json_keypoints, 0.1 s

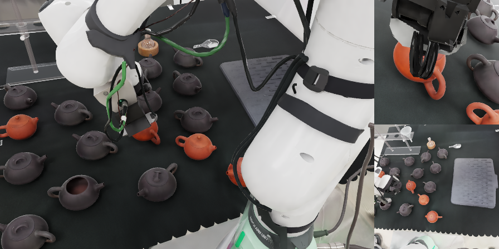R 392 200 148, 27 -29 -92, 96 -1 28, 54, tips -13 -77 260, -14 2 267, -38 -48 187, -55 -49 184, -73 -50 175. Camera -247 307 724, 66 -27 -70, -35 -94 4
{"arm": {"points": [360.2, 233.9, 257.9, 356.7, 200.0, 137.1, 427.8, 199.3, 158.0], "thumb": [-13.1, -77.1, 260.4], "index": [-14.3, 1.5, 266.9], "middle": [-37.7, -48.3, 187.5], "ring": [-55.5, -48.7, 183.6], "little": [-73.4, -50.3, 174.9]}}

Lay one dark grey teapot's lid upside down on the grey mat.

{"arm": {"points": [395.3, 125.2, 268.7, 406.5, 123.8, 146.3, 456.6, 114.6, 162.7]}}
